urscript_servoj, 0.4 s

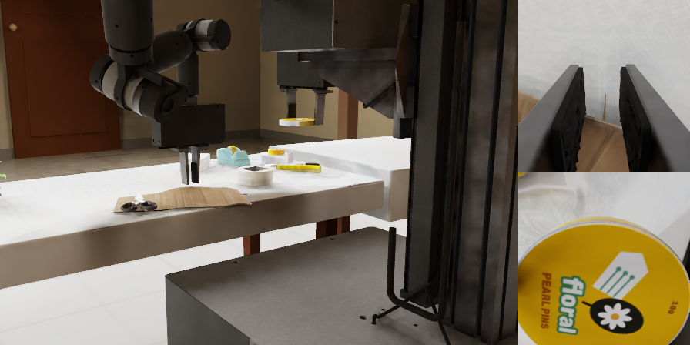R joints 154 -97 35 87 57 -122 -20, 355 -171 150, 1 0 -100, -100 -10 -1, 85. L joints -123 -103 151 -80 -23 107 -68, 384 125 34, 0 1 -100, 4 -100 -1, 15. Camera -644 644 265, 81 -55 -19, -56 -83 0
servoj([2.6940, -1.6843, 0.6127, 1.5150, 0.9912, -2.1298, -0.3508]) # right
rq_move(3) # right
servoj([-2.1460, -1.8049, 2.6363, -1.3945, -0.4049, 1.8623, -1.1948]) # left
rq_move(209) # left

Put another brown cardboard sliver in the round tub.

servoj([2.6944, -1.6893, 0.6081, 1.5059, 0.9890, -2.1250, -0.3514]) # right
rq_move(35) # right
servoj([-2.1391, -1.8024, 2.6396, -1.3777, -0.3954, 1.8325, -1.1881]) # left
rq_move(212) # left
